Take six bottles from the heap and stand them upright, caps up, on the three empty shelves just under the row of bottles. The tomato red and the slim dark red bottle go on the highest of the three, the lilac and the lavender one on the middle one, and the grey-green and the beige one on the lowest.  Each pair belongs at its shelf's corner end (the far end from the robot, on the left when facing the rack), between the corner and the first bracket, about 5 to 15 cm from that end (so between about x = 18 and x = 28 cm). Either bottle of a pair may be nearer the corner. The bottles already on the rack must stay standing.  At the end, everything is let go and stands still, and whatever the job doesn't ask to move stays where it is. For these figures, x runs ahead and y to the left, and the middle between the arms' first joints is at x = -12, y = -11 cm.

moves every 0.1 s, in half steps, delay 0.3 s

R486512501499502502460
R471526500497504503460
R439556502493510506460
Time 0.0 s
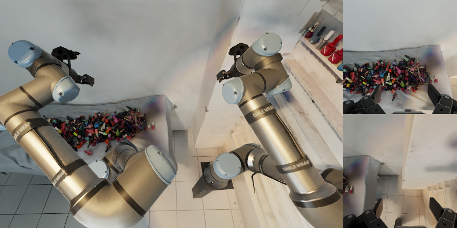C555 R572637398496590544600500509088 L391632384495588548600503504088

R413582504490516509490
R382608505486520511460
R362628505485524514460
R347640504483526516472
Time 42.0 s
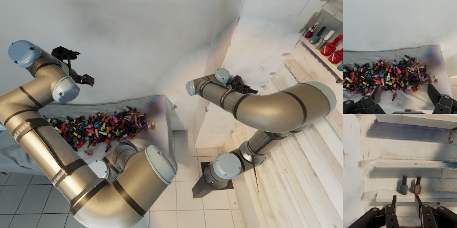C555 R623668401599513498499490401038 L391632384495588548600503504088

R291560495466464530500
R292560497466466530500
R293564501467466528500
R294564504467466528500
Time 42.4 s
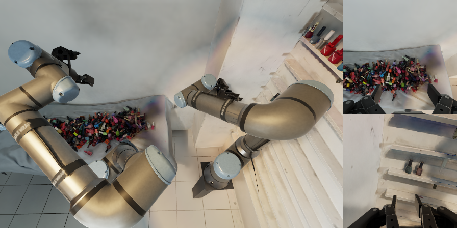C555 R598674400596526510516477404038 L391632384495588548600503504088

R293568511469466528488
R294570515469468528488
R295574521471468527488
R296576524471470525490
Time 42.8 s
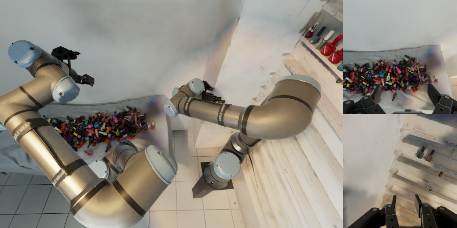C555 R574682401590539519533468411038 L391632384495588548600503504088

R298578530473470525500
R298582532473470525500
R299584538474472522500
R300586540474472522500
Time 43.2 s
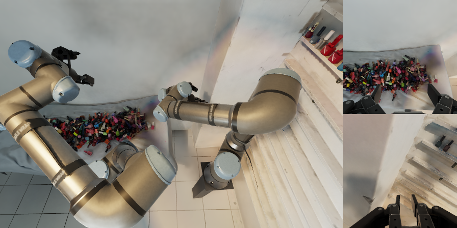C555 R549690404582552525548462421025 L391632384495588548600503504088

R302588542474472522500
R303588543474472522500
R303590543474472522500
R303590545474474522500
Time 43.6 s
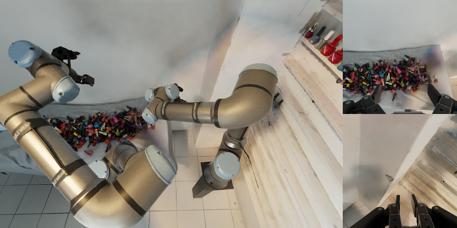C555 R525700408573562528560459431025 L391632384495588548600503504088

R303590545474474522500
R303590545474474522500
R303590543474474522500
R303590543477472524500
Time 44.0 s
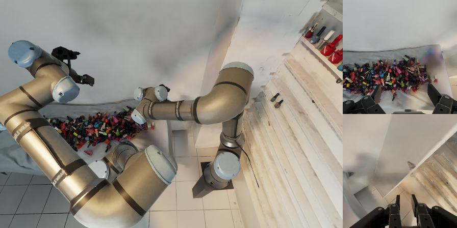C555 R502711414564571528571459443025 L391632384495588548600503504088

R303590543477472524500
R303590543477472524500
R303590543474472522500
R303590543474472522500
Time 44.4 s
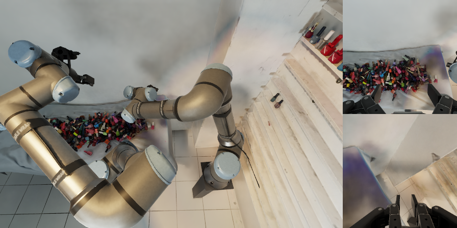C555 R478721420554580527581461456025 L391632384495588548600503504088

R305590543474474522500
R305590545474474522500
R309594546476474522500
R312596549476474522500
